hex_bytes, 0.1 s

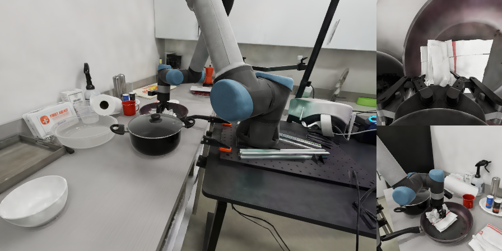R -132 407 871, -3 99 -14, 23 14 96, 53. Camera 444, 3 46 89, 100 -6 0

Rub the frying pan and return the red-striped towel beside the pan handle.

7FE7F9801800800800D84
